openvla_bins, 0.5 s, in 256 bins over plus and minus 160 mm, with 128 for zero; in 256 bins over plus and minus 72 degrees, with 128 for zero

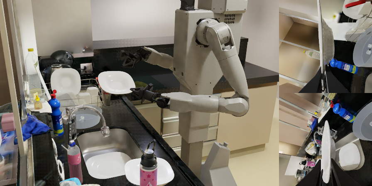R -106 -180 1975, -62 48 -62, -21 66 72, 18. L -47 -20 1832, -90 -32 29, -10 80 59, 5. Base. Camera 1025, 0 -94 -34

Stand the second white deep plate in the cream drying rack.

128 128 128 128 128 128 56 127 124 127 129 128 129 0 128 128 128
